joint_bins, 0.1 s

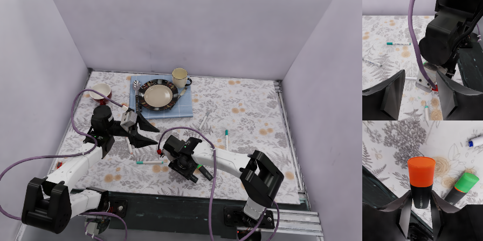R joints 59 99 68 -51 -3 -3, 150 -45 49, 3 12 -99, 88 -46 -3, 26. L joints -10 68 37 24 80 5, 230 91 236, 0 -100 -2, -100 0 2, 47. Camera -132 -20 943, 53 2 -85, 7 -100 1

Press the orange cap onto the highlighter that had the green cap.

128 130 125 131 128 128 0 128 128 128 128 128 128 132
